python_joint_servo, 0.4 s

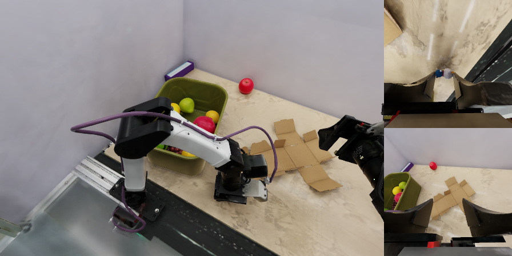R joints 21 62 55 -7 0 12, 351 -163 296, 90 34 -26, 30 -94 -19, 81. L joints -57 100 59 -40 1 14, 163 59 29, 6 -14 -99, -95 -32 -1, 43. Camera -133 13 741, 55 31 -78, 50 -87 1
right.servo_j([0.368, 1.089, 0.955, -0.122, 0.006, 0.204])
right.gripper.move(0.081)
left.servo_j([-0.998, 1.746, 1.032, -0.698, 0.022, 0.243])
left.gripper.move(0.043)

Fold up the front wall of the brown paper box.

right.servo_j([0.289, 1.210, 1.075, -0.262, -0.037, 0.301])
right.gripper.move(0.076)
left.servo_j([-0.988, 1.634, 1.185, -0.949, 0.018, 0.235])
left.gripper.move(0.037)
